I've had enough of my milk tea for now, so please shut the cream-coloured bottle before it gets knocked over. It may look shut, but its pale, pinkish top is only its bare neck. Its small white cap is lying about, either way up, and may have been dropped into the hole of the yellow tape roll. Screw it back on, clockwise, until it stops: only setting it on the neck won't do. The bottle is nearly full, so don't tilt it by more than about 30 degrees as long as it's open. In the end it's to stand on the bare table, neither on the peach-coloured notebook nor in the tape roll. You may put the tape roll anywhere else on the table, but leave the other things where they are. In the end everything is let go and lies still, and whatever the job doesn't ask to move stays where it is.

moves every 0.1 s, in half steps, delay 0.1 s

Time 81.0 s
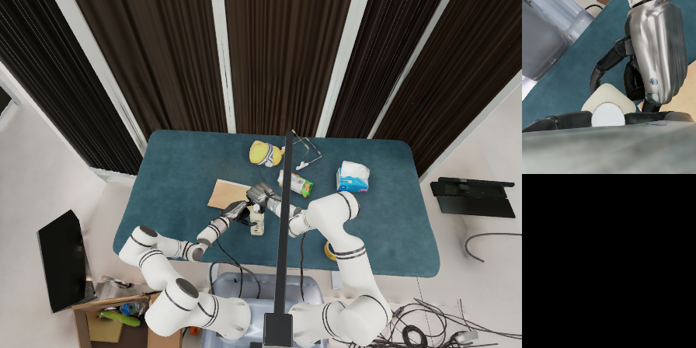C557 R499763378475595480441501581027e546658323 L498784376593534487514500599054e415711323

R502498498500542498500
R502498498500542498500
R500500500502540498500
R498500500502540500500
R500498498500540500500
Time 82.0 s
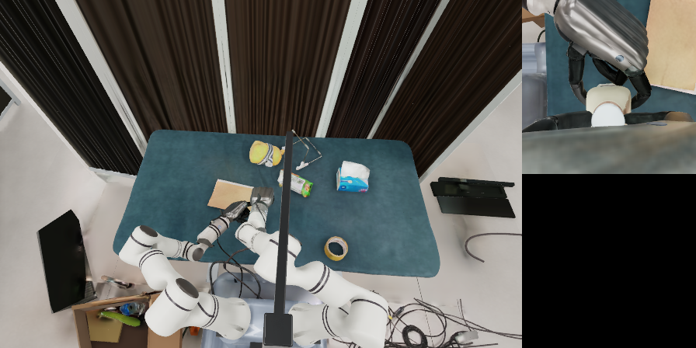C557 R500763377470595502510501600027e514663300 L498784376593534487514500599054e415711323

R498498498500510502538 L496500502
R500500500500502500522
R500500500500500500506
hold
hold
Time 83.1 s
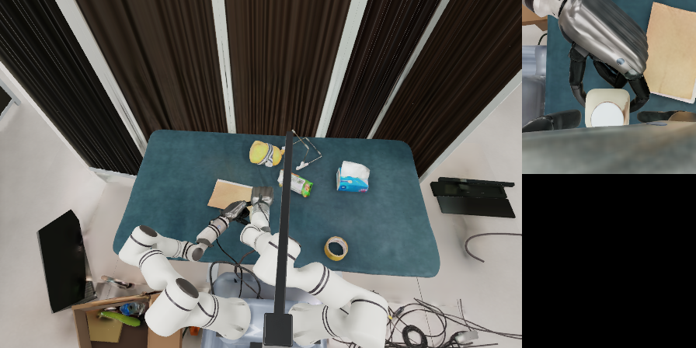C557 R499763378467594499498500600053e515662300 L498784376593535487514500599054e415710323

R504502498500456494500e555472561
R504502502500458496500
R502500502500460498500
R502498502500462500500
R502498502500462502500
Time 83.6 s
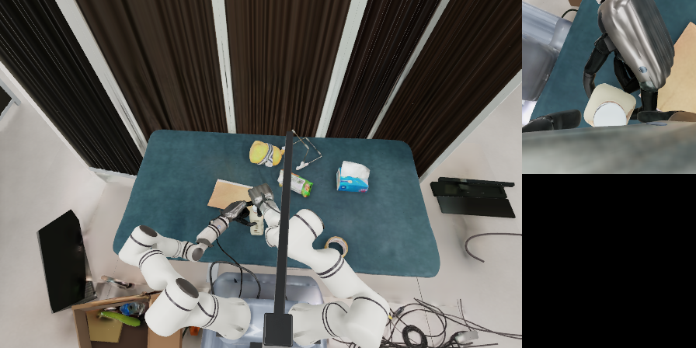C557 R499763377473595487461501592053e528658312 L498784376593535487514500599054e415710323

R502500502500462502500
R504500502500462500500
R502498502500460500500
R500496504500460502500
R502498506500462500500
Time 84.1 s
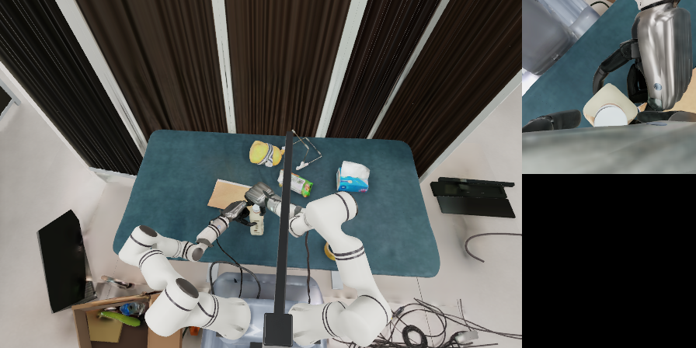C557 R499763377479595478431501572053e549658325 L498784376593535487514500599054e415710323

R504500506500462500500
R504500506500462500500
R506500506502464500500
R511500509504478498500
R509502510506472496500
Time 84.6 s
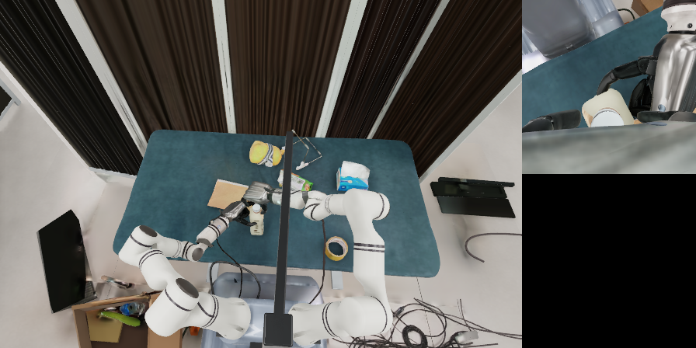C557 R498763377485594470412501547053e570666331 L498784376593535487514500599054e415710323

R502500504504464498500
R502502504508470496500
R500502500504488498500
hold
hold
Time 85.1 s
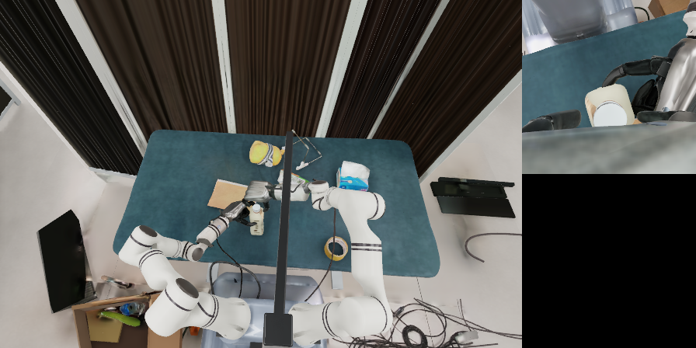C557 R499763378491595470405501532053e568668332 L498784376593535487514500599054e415710323

hold
R498500496
R498500494
R498500496500500500467
R502500500500500500467
R502500502500500500485
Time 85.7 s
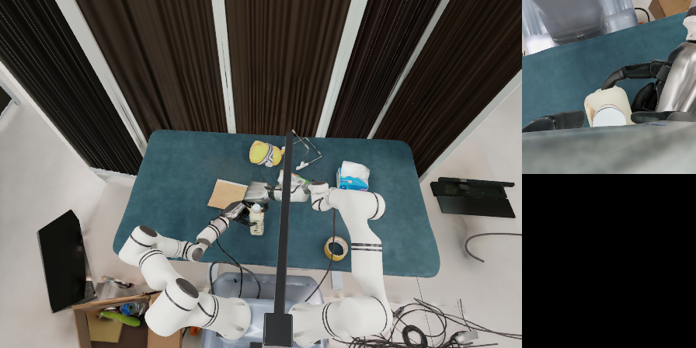C557 R498763377491595470405501531034e569668332 L498784376593535487514500599054e415710323

hold
hold
hold
R500500500500518500500
R500500500500534500500
R500498496494536502500
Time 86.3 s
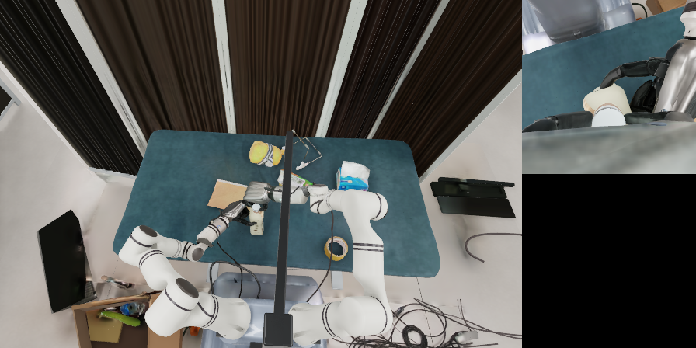C557 R498763378490596474407500536027e569667332 L498784377593534488513500599054e415710323

R506500496492532502500
R504502498494536502500e429454488
R502502500496540500500
R502502500498542500500
R502502498500542500500
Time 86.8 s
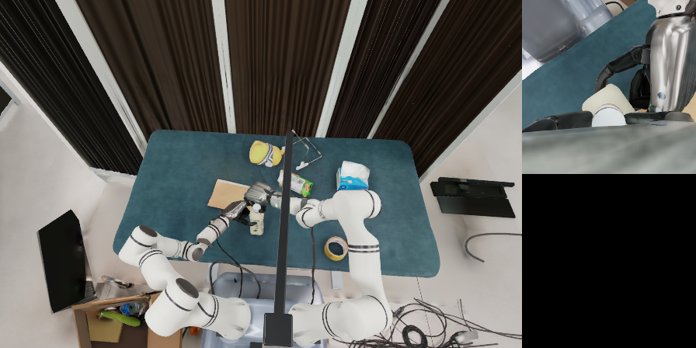C557 R499763378481595476423501564027e561661329 L498784376593535487514500599054e415710323

R502502500500542500500
R504502500500542498500
R504502500500542498500
R504502500500542498500
R506502500500542498500
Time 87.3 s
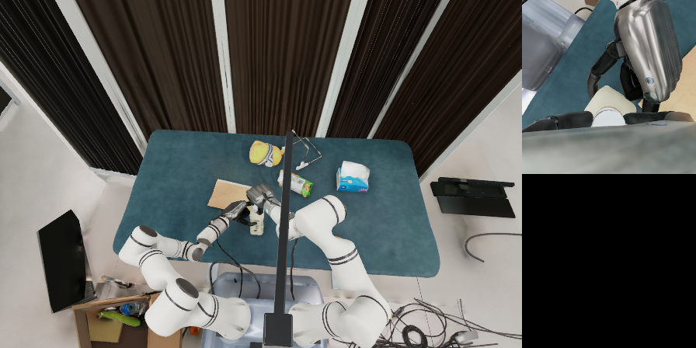C557 R498763377472595484452501588027e538657319 L498784376593534487514500599054e415710323

R506502500502542498500
R508504502502542498500
R506504500500542498500
R504504498498542498500
R504504498498542500500
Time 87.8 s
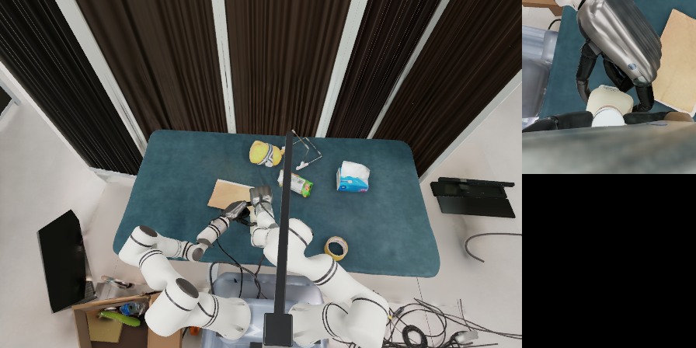C557 R499763377470595495486501599027e519660306 L498784376593534487514500599054e415710323

R504504498500544502500
R504504498500544502500
R506504498500544502500
R506504498500546500500
R508504498500546500500
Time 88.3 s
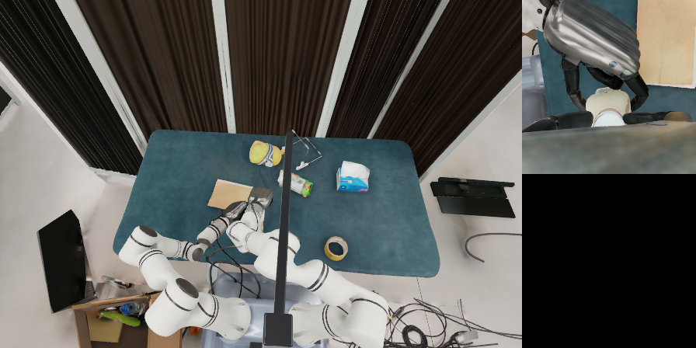C557 R498763377469595506522501598027e514667302 L498784376593534487514500599054e415710323

R510506495500528500500
R512506495500510498500
R512506495
R512504495
R512504495
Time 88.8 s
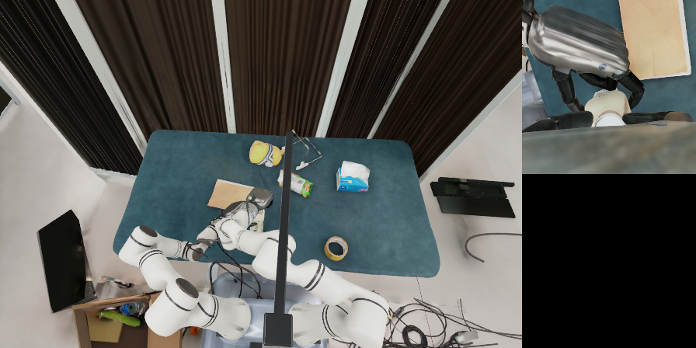C557 R498763377470595511536500593026e513673304 L498784376593534487514500599054e415710323

R512504495
R510504495
R510504495
R510504495 L498500504
R508504496 L498500504
R508504496 L498500504
R508504498 L498500504
R508504498 L498500504
R508504498 L496500504
R506504498 L496500504
R506504498 L496500504
R506504498 L496500504
R506504498 L496500504
R506504498 L496500504
R506504496 L496500504
R506504496 L496500504
R506504498 L496500504
R504502498 L496500504
R504502498 L496500504
R504504498498502500536 L496500504
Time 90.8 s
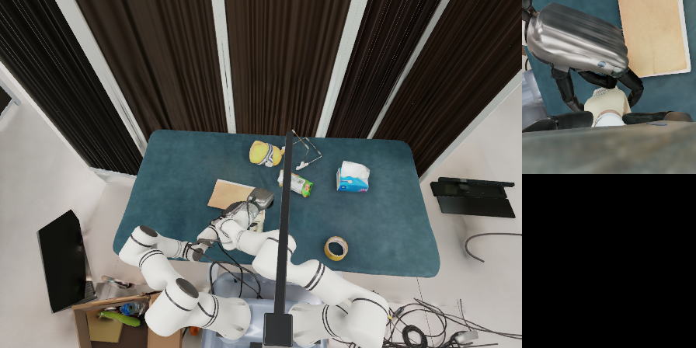C557 R499763377471595511537500593026e513673304 L498784376593534486514501599054e415711323

R504504498498502500536 L496500504
R498500500500500500521
R490496503500498502506
R492496502
R494498502
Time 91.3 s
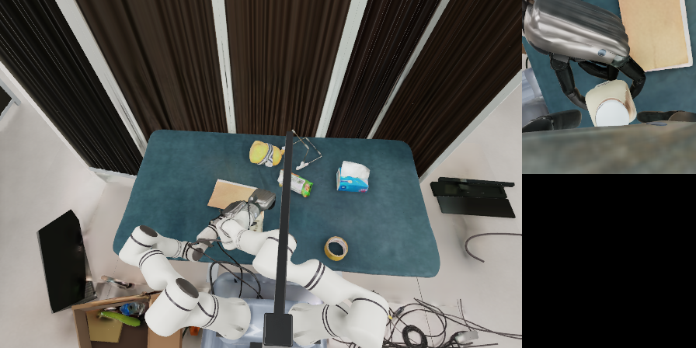C557 R500764376472595511538501592052e513673305 L498784376593534487513501599054e415711323

hold
R504470500500496500500 L502498500500500500540
R510440499500492500500 L502498500500500500540
R506448502502494500500 L502498500498500498539
R520472499500484500500 L504498498498500498516
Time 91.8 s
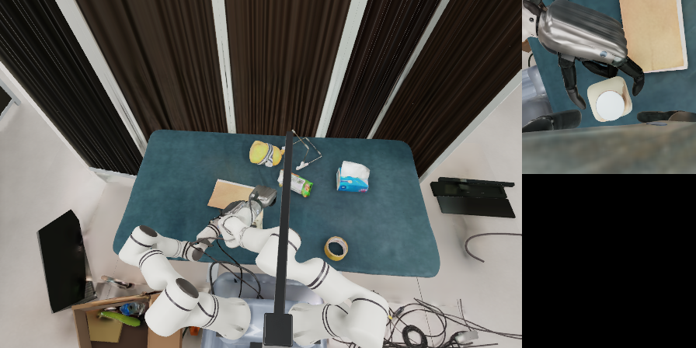C557 R501757377471595510535501593052e515666304 L497785377593535488513500599083e414710323

R540484496500470500500 L504498498500500500508
R556478499500466500500 L474498501
R554480495498464498500 L442498507
R534488496498478498500 L448504509
R532490496498480496500 L454500508
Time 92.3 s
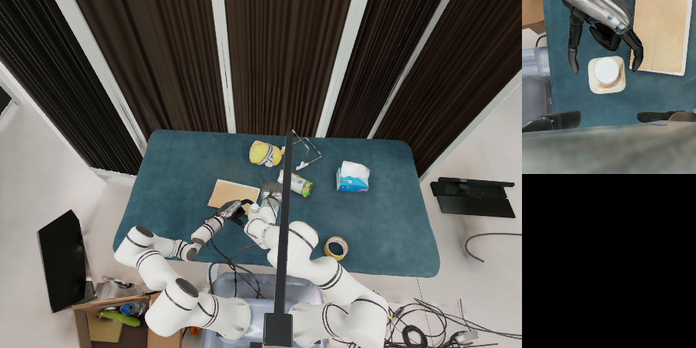C557 R511753377469595503513501599053e522652301 L491784377593534487513501599092e412709322

R532488496500476500500 L450496509
R538488498500478498500 L445498513
R532494496500484496500 L458496510
R524496499500488498500 L464494510
R522496499500490498500 L469494512
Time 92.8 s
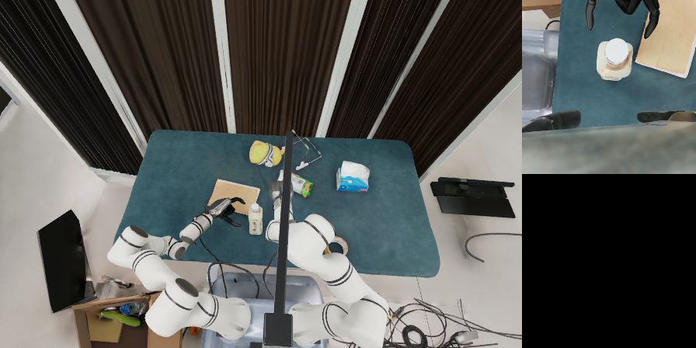C557 R517750376469595498496501600053e530646303 L481783379593534487513501599092e410705320

R516496499500492500500 L474496509
R514496499 L480496507
R512496501500496500500 L484496505
R510496501500496500500e525494513 L486496505
R508498500500496500500 L486496505
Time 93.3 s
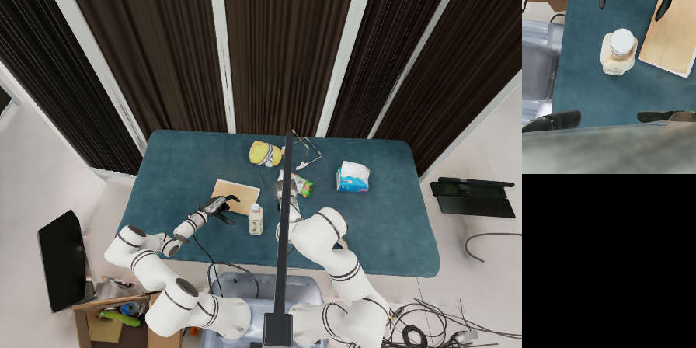C557 R520749376470595496489501599053e535644306 L476783381593534487513501599092e409704320

R508498500 L486496505
R508498500500496500500 L486496505
R508498500 L488498505
R506500500 L494498502
hold
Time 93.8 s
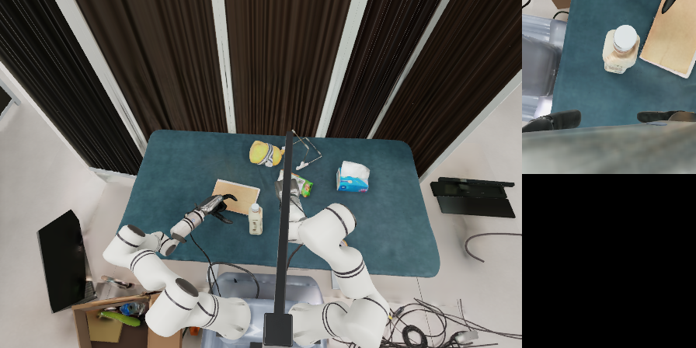C557 R522749376470595495486501599053e539643308 L473782382593535487513501599092e408703320

hold
hold
hold
hold
hold
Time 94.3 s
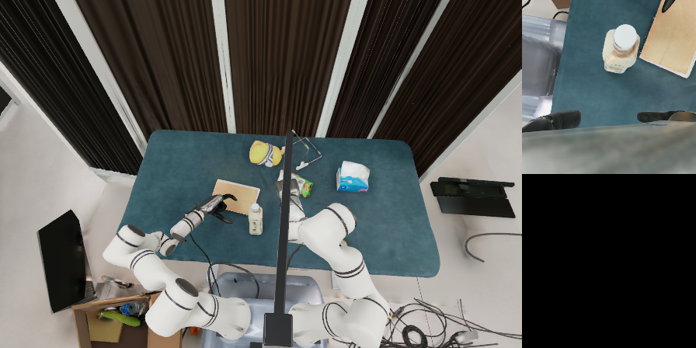C557 R522749376470595495486501599053e539643308 L473782382593535487513501599092e408703320

hold
hold
hold
hold
hold
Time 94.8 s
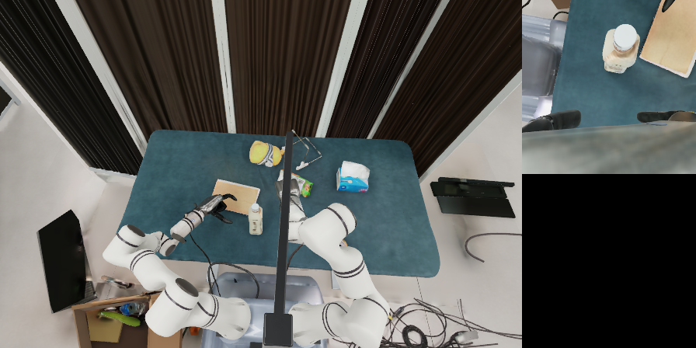C557 R522749376470595495486501599053e539643308 L473782382593535488513501599092e408703320

hold
hold
hold
hold
hold
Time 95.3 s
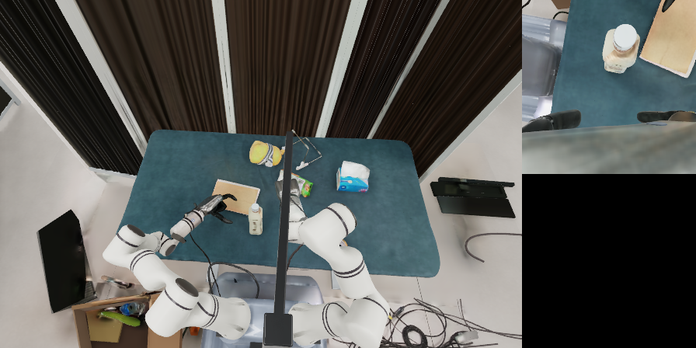C557 R522749376470595495486501599053e539643308 L473782382593535488513501599092e408703320

done
